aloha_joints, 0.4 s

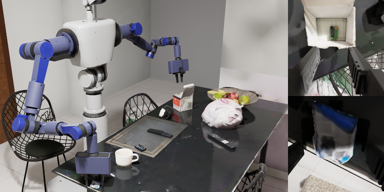R joints -81 62 97 -94 28 106 -126, 464 -511 18, 0 0 -100, 86 52 1, 63. L joints 77 30 -72 -123 -61 91 -12, 316 547 204, 18 -9 -98, -43 -90 1, 29. Camera 1347 -1410 891, -53 78 -34, 83 56 0
[1.351, 0.528, -1.253, -2.140, -1.061, 1.588, -0.203, 0.35, -1.420, 1.074, 1.697, -1.644, 0.485, 1.843, -2.190, 0.77]

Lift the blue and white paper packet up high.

[1.351, 0.528, -1.253, -2.140, -1.061, 1.588, -0.203, 0.37, -1.420, 1.076, 1.692, -1.628, 0.482, 1.832, -2.198, 0.78]
